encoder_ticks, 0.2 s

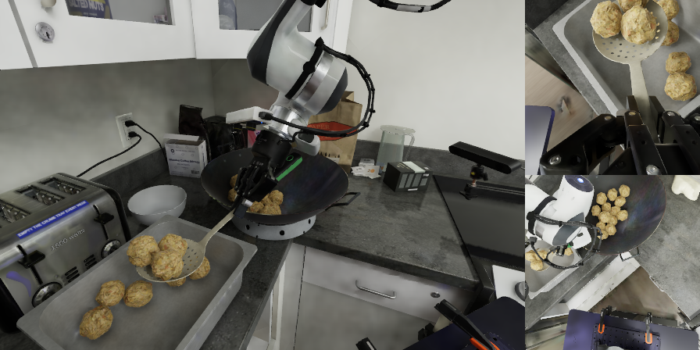R joints 8 10 1 -130 48 117 68, 446 218 198, -26 65 -72, 95 5 -29, 17. Camera 47 362 492, 80 -39 -46, -44 -90 1
2134,2156,2058,564,2596,3384,2826,17

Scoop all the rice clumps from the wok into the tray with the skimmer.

2171,2176,2080,570,2584,3413,2867,0
